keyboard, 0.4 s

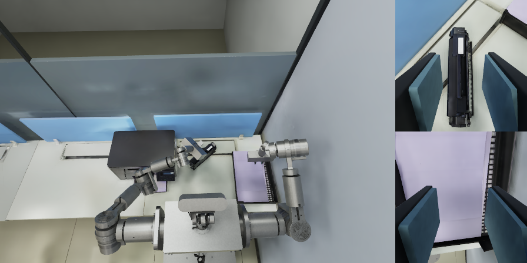R 398 1225 527, 14 99 10, 99 -14 -3, 34. L 26 1196 615, 41 79 46, 67 8 -74, 30. Camera 1447, 0 85 53, 100 0 0

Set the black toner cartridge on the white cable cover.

L> x1
